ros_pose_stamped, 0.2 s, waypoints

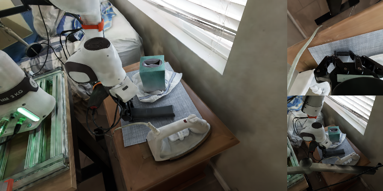R 321 -99 16, 7 -3 -100, 41 91 0, 57. Camera 295 -491 542, 16 65 -74, 91 -38 -14
pose: {position: {x: 0.3214, y: -0.0988, z: 0.0159}, orientation: {x: 0.207, y: 0.978, z: -0.007, w: 0.038}}
gripper: {position: 0.0571}

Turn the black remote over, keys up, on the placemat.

pose: {position: {x: 0.3215, y: -0.0989, z: 0.0159}, orientation: {x: 0.207, y: 0.978, z: -0.007, w: 0.038}}
gripper: {position: 0.0165}
